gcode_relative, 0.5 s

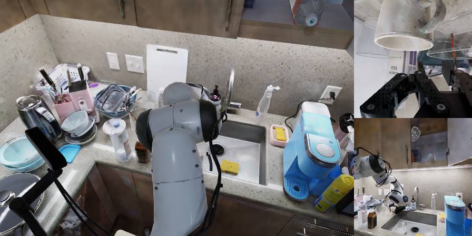R 722 317 130, 38 81 -45, -92 38 -10, 31. Camera -107 -10 977, 67 23 -70, 33 -95 0

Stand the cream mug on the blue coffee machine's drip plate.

G91 G1 X3.2 Y5.0 Z-10.7 A0.0 B0.0 C0.0 S31.7
